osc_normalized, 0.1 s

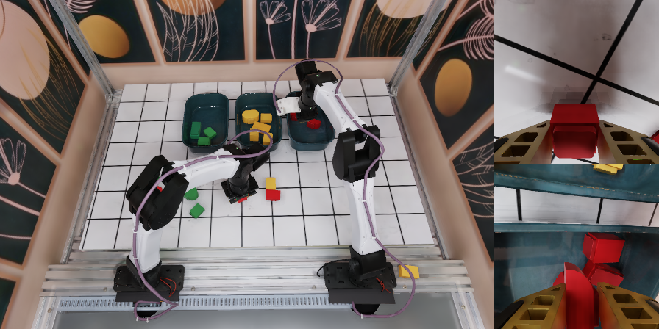R 536 -179 92, 32 6 -94, 94 13 33, 22. L 249 36 25, 1 -1 -100, 40 -92 1, 30. Camera -162 -2 956, 50 2 -87, -1 -100 -2

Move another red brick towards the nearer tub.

[-0.005, -0.004, -0.041, 0.000, 0.015, 0.001, 1.00, -0.008, 0.024, 0.024, 0.009, 0.012, 0.001, -0.11]
